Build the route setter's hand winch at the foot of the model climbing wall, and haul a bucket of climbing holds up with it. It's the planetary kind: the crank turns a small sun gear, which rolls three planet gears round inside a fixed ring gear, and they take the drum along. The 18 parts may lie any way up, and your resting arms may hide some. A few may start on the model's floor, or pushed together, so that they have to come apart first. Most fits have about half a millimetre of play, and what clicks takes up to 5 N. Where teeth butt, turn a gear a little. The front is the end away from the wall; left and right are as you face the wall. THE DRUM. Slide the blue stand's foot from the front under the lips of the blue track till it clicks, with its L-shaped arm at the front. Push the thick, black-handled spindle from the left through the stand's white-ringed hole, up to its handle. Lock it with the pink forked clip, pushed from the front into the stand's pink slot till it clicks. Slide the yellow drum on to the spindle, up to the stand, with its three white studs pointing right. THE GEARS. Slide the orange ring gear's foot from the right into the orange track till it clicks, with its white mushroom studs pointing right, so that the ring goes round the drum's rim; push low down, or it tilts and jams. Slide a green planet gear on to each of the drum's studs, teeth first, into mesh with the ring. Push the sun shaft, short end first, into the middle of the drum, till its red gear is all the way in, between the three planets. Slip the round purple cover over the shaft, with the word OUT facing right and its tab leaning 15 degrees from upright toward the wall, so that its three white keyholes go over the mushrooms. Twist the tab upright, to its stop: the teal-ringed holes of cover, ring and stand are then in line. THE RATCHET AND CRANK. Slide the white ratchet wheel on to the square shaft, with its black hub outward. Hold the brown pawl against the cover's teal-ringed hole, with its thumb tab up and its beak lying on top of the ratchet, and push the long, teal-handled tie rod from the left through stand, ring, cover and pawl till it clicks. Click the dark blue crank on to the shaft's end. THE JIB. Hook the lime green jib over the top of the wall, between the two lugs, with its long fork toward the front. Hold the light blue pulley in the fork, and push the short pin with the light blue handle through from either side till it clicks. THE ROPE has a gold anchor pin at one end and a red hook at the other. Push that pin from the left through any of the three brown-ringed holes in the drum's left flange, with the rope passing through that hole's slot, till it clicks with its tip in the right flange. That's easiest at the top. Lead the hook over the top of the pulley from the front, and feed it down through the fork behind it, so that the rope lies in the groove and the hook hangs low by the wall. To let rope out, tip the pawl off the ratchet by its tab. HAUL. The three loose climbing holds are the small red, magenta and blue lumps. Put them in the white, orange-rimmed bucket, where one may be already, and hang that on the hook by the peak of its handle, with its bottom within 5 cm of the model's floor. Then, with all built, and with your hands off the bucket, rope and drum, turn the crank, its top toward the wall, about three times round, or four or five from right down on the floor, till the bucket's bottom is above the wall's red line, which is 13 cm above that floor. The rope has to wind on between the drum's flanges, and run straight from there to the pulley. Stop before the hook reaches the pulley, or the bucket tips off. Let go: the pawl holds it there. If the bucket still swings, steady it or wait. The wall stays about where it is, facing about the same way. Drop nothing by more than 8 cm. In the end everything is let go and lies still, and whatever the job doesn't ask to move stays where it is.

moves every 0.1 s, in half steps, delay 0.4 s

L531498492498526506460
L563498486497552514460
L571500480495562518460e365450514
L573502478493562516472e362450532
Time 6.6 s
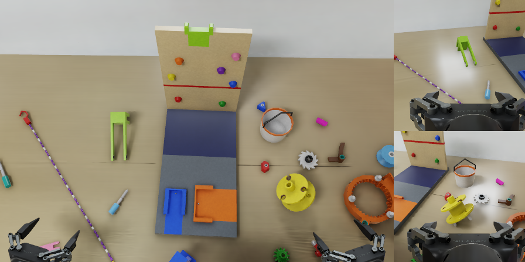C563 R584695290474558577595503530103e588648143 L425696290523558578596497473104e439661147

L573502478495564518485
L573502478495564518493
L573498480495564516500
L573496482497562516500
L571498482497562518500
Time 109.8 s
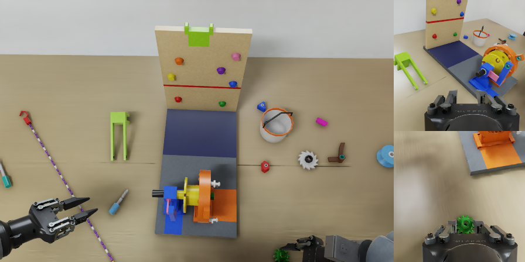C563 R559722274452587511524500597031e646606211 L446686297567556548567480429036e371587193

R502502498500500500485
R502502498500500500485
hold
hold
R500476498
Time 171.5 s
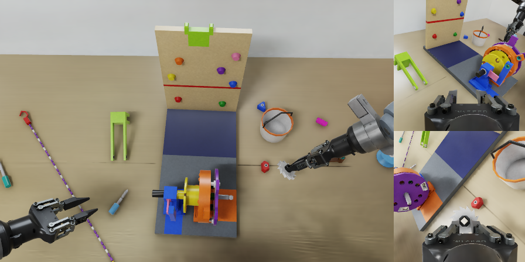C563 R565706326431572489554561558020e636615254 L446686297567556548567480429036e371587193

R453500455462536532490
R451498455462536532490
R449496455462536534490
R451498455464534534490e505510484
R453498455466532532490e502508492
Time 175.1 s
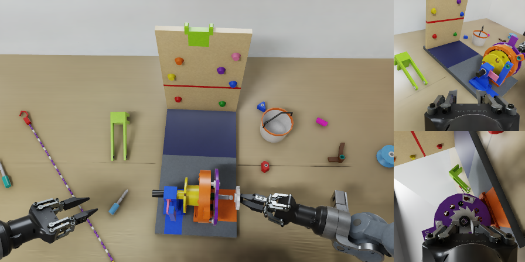C563 R532702306405510529500594466020e638618248 L446686297567556548567480429036e371587193

R488498499e493498514
R486500499e493498516
R490500497
R490500499
R490500499
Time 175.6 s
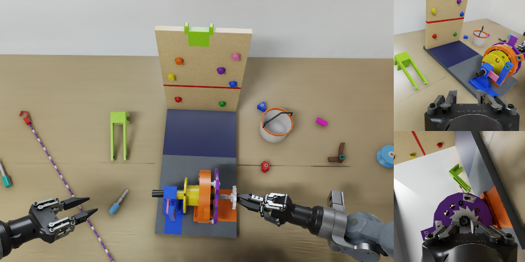C563 R530702306405510529500594466020e638619249 L446686297567556548567480429036e371587193

R486500499
R492500500
R490500499
R490500501
R486500499
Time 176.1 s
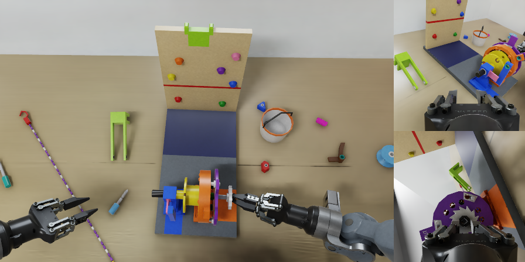C563 R527701306405510529500594466020e637618251 L446686297567556548567480429036e371587193

R492500500
R490500499
R488500501
R486500499
R492500500
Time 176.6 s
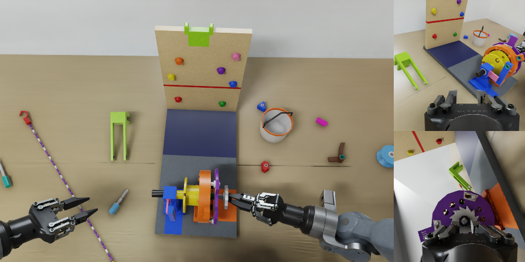C563 R525701306405510529500594466020e636619252 L446686297567556548567480429036e371587193

R492500500
R490502499
R486500499
R490500499
R496500498
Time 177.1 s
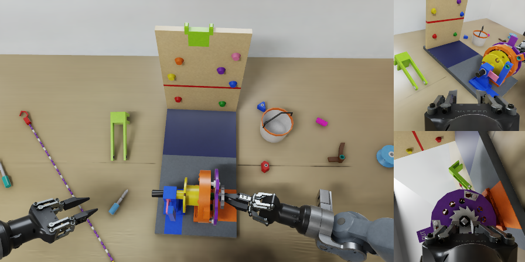C563 R523701306405510529500594466020e636619253 L446686297567556548567480429036e371587193

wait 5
R498502500500498500516 L476510507500486502495
R498502500500498500516 L451520513498472504495
R498502498500500500513 L435530512494464506500
R502500500500500500505 L429532516494460506500
R514498497 L427532514494460506500
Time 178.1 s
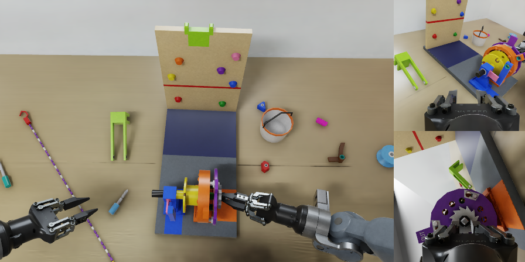C563 R521701306405510529500594466021e635620254 L445686298566556550569481430036e371587193

R526498496 L429532514494460508500
R547496493 L427532516494460508500
R561494490 L431530514494460506500e497498516
R558492495512496495500 L429530516494460506500e495502522
R548488501523490489500 L433532516494460506500
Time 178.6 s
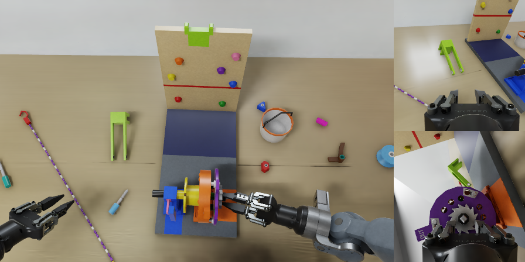C563 R523701305405510528500594466035e636619252 L424694304539563567591484463032e372584191

R544478507535484484500 L431532518494460506500
R544474509543478481500 L431532516494460506500
R547470515549476479500 L427530520496460508500
R549470515551476477500 L427530520496460508500
R549468513551476477500 L427530520494460506500
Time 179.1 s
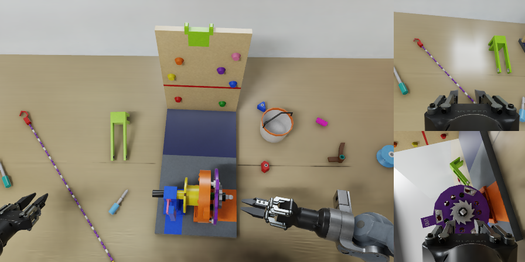C563 R534700301403513522508597477035e640615246 L406701307510568573599488497032e371586194

R547466513553474477500 L425528522496458506500
R547466513553474477500 L422526523496458508500
R547466511551474477500 L425528522496460508500
R526474508529484490500 L455512517500478504500
R504484508508496500500 L485504509500494502500
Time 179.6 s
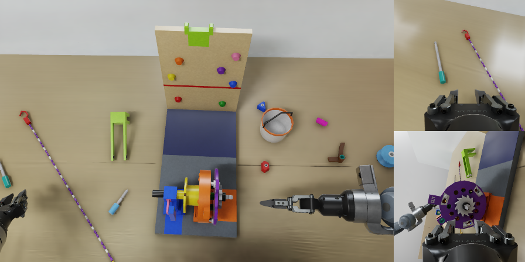C563 R545694301404527506528593525035e642608239 L386710311479572566593495536032e368595202

Re502508494 L496498504
R504500502e503508490
R506500502
R504502502
R502498504
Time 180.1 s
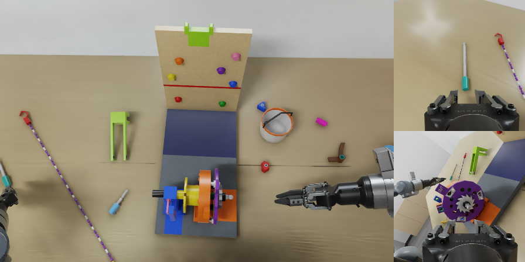C563 R551688302407537501532579553035e644605234 L374714314462572558584500555032e367604209

hold
hold
hold
hold
L489520515
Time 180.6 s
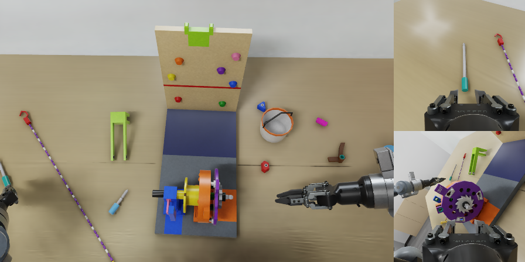C563 R552689302407537501532579553035e644606233 L374714314462572558584500555032e367604209

L478540529
L472544530
L471540522
L477534521
L481530517
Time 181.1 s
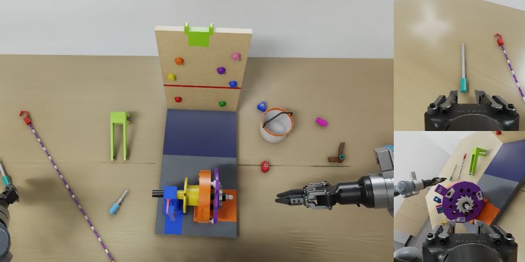C563 R552689302407537501532579553035e644606233 L374716317462572558584499555032e367606211

L490518507
L494508498
L498504496500500500468
L498504496500500500468
L498502498500500500479
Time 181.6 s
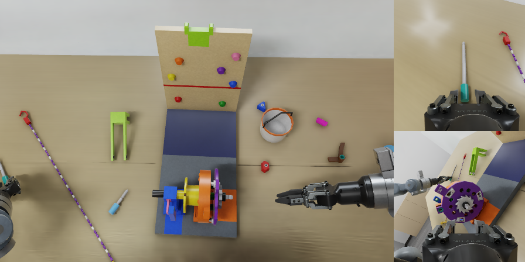C563 R552689302407537501532579553035e644606233 L369724324462572558584500555032e367612217

L498500498500500500487
L498500498500500500487
L500502498500500500487
L500500500
hold
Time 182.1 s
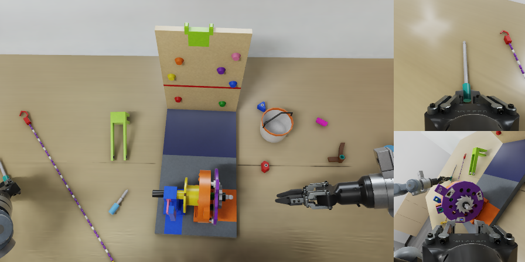C563 R552689302407537501532579553035e644606233 L368725323462572558584500555015e367612217

L500476500
L500452500
L502432506
L506432508
L506458506
L506484506
L504498502
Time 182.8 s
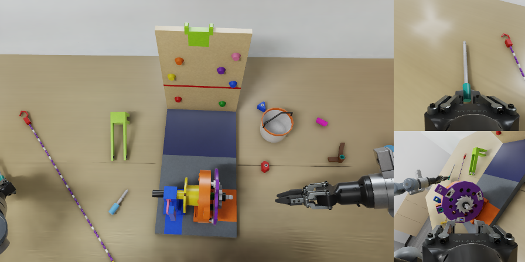C563 R552689302407537501532579553035e644606233 L368720322462573557583500555015e367609214

L502498502
L502498502
L502496502
L502498502
hold
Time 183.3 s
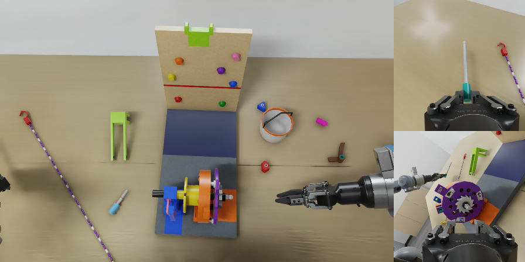C563 R552689302407537501532579553035e644606233 L368713323462572558584500555015e367605210

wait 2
L535488492500528500490
L567478480500556500490
L578478463498564500490
L586480463498566500490
L586478465498568500490
L582478463498568500490
L578476467500566500490
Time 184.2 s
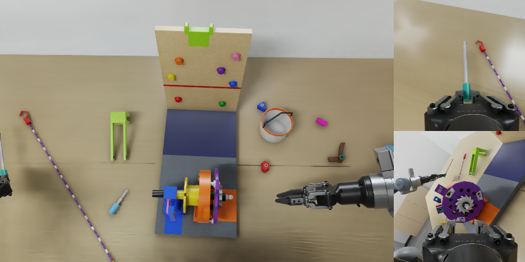C563 R552689302407537501532579553035e644606233 L377709322479571567595499531015e368600205

L574476468500566500490e506470498
L574476468498566500490e503480510
L572476468498566502490
L574476470500566500490
L578474473502566498490
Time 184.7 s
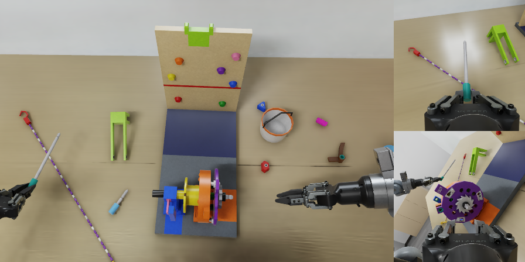C563 R552689302407537501532579553035e644606233 L402702313524571566594499467015e370590196

L576474474502566500490
L576472476502566500490
L571472480502562500490
L565476482502556500490
L563476484502554498490
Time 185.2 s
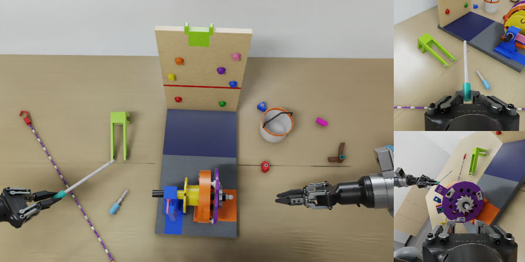C563 R552689302407537501532579553035e644606233 L424696304559571538556498417015e369592201

L563476482502554498490
L534486494502530500490
L508494504
L494502502
hold
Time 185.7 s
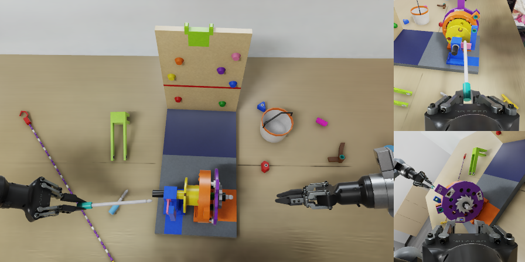C563 R552689302407537501532579553035e644606233 L443690297570571501503498400015e367606212

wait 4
L504500498498498500490
L510502497496498500490
L522500495
L532500496
L522498497
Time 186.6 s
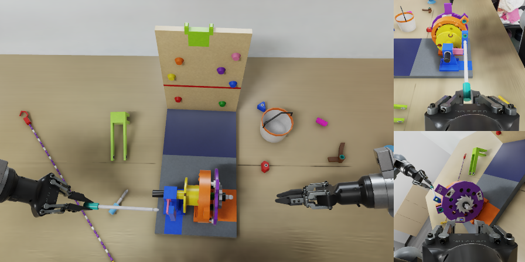C563 R552689302407537501532579553035e644606233 L445689296570571496495499400015e367611216

L510500499
hold
hold
hold
hold
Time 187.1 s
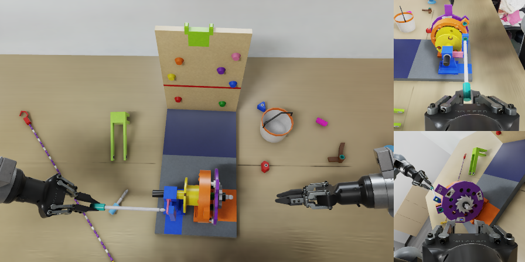C563 R552689302407537501532579553035e644606233 L449689296570571496496498400015e367612217

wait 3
L504500498
L508500498
L510498497
L512498497
L512498499
L514500499
L514500499
L514498497
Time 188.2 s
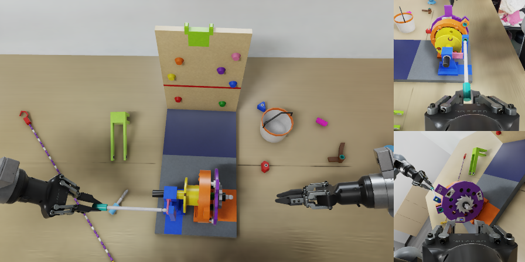C563 R552689302407537501532579553035e644606233 L451689296570571496496498400015e367612217

L512498497
L510498499
L510498499
L512498499
L514498499
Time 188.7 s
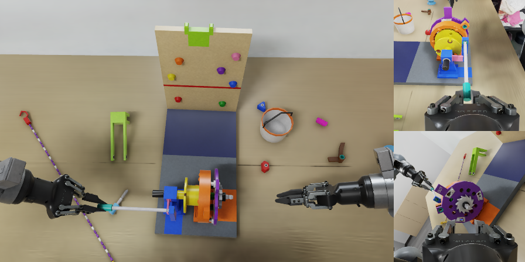C563 R552689302407537501532579553035e644606233 L454689296570571495496498400015e367613218

L510498499
L510498499
L512498499
L516498499
L512498499
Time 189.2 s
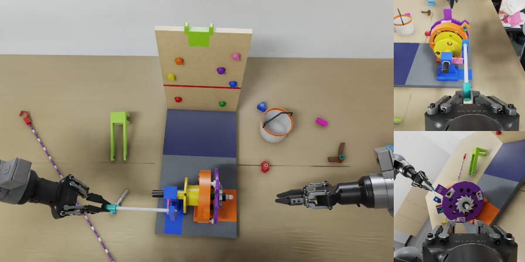C563 R552689302407537501532579553035e644606233 L456689296570571495496497400015e367614218

L510498499
L512498499
L516498499
L512498499
L510498499
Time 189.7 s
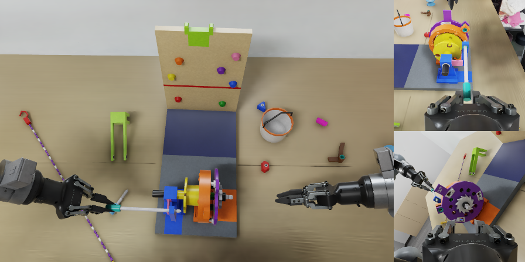C563 R552689302407537501532579553035e644606233 L458689295570571495496497400015e367615219

L512498499
L514498499
L510498499
L510498499
L514498499
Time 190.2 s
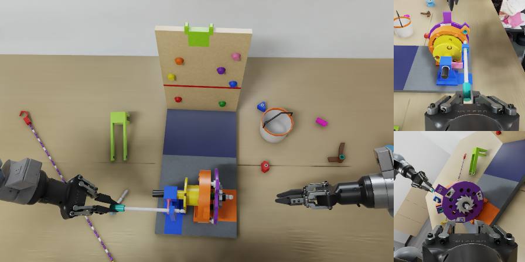C563 R552689302407537501532579553035e644606233 L461689295570571495496497400015e368615220

L516498497
L510498499
L510498499
L512498499
L516498497
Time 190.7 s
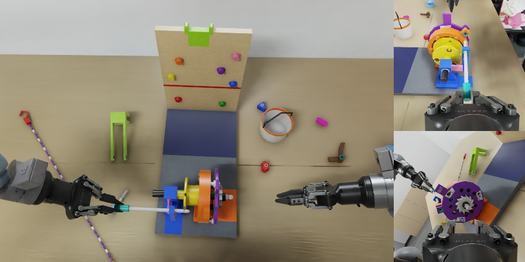C563 R552689302407537501532579553035e644606233 L463689295570571496496497400015e368616221

L512498499
L510498499
L512498499
L514498497
L512498499
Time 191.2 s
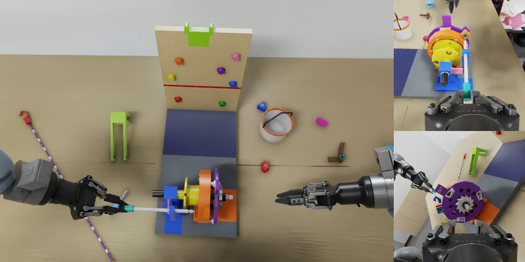C563 R552689302407537501532579553035e644606233 L466689295570571496496497400015e368617222

L512498499
L512498499
L514498497
L510498499
L512498499
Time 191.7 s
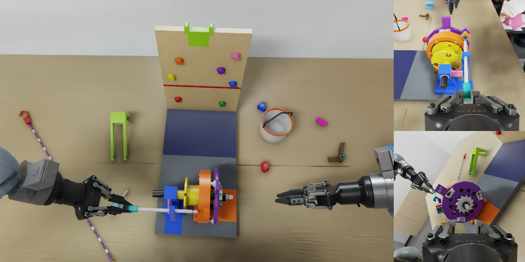C563 R552689302407537501532579553035e644606233 L468689295570571495496497400015e368618223

L512498499
L514498497
L510498499
L512498499
L512498499
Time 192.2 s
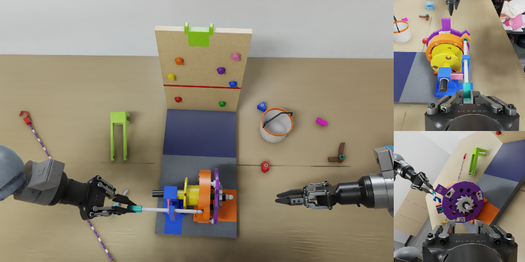C563 R552689302407537501532579553035e644606233 L471689295570571495496497400015e369619224

L514498497
L510498499
L514496499
L514496499
L516496497
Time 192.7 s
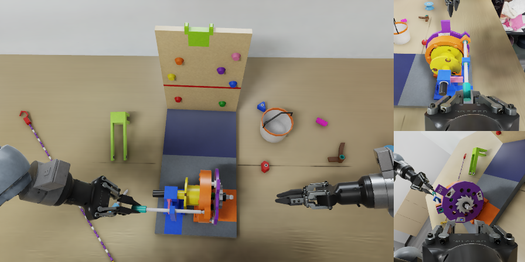C563 R552689302407537501532579553035e644606233 L473689295570571495496497400015e369620225

L512498499
L512498499
L512498499
L514498497
L510496499
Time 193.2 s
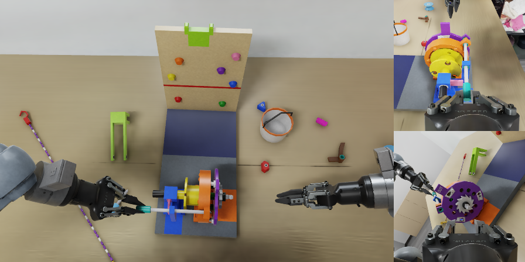C563 R552689302407537501532579553035e644606233 L476689295570571495496497400015e369622226

L510496499
L512498499
L516498497
L512496499
L512496499
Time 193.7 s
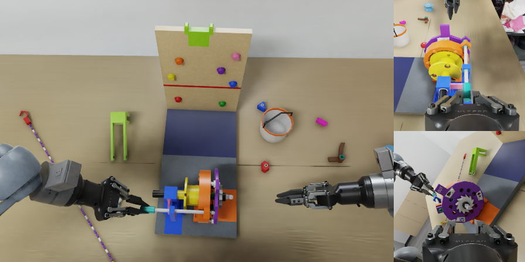C563 R552689302407537501532579553035e644606233 L478689295570571495496497400015e370623227

L514496499
L514496497
L510496499
L512496499e504512502
L514496499
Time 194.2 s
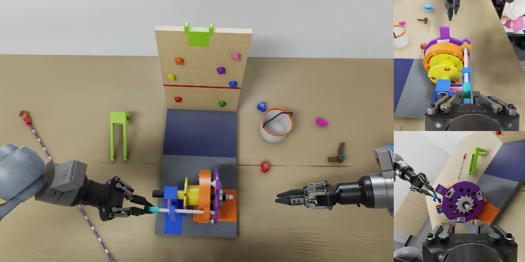C563 R552689302407537501532579553035e644606233 L481689295570571495496497400015e370624229

L516496497
L512496499
L514496499
L514496499
L514496497
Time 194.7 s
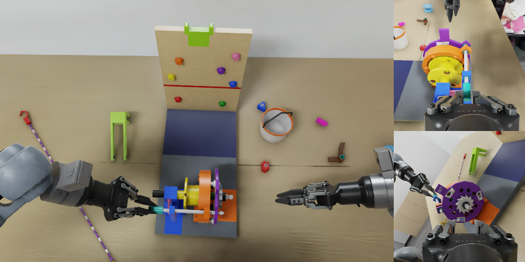C563 R552689302407537501532579553035e644606233 L483689295570571495496497400015e371626230

L512496499
L508496498
L504496498
L504496498
L504496498
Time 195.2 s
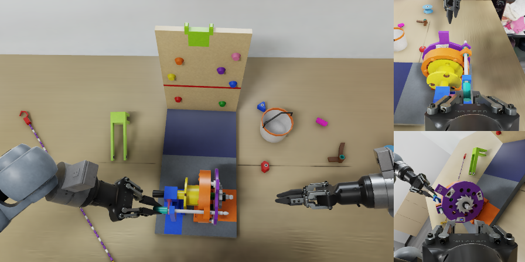C563 R552689302407537501532579553035e644606233 L486689294570571495496497400015e371627231

L502496498
L502496498
L502496498
hold
R531510520505498484500 L502498500
R564520538508496470500 L500500500
R588520563512496461500
R598526568513494455500
R600526574515492453500
R602526574513492455500
R602526572513494455500
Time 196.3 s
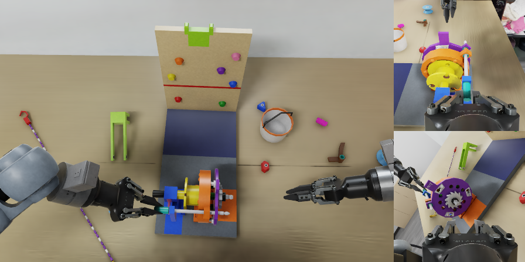C563 R561692307414550500542571556035e644605233 L486689294570571496496498400015e372627231

R602526570513494453500
R602528566513492453500
R600526568513492455500
R602528566511494455500e484498539
R604528566511492453500e484500541
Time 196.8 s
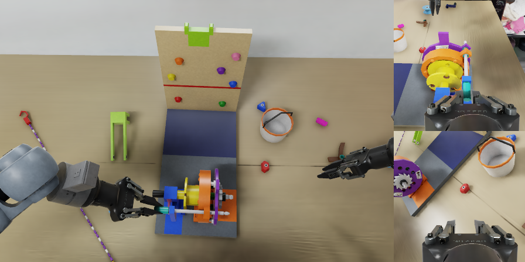C563 R587701324442582502562541567035e642602240 L486689294570571496496498400015e372627231

R556518539508496474500
R513506511 Le498490502
Le498490502
hold
hold
